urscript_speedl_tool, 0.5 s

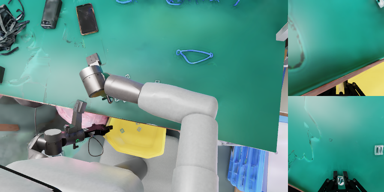R -225 860 203, -2 100 6, 92 0 38, 12. L -274 964 78, 63 73 26, 77 -55 -33, 14. Camera 873, -11 97 22, 99 12 0

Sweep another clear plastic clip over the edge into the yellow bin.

speedl(in_tool([-0.133, -0.008, -0.006, 0.00, 0.00, 0.00]), a=5) # right
rq_move(208) # right
speedl(in_tool([0.000, 0.000, 0.000, 0.00, 0.00, 0.00]), a=5) # left
rq_move(255) # left
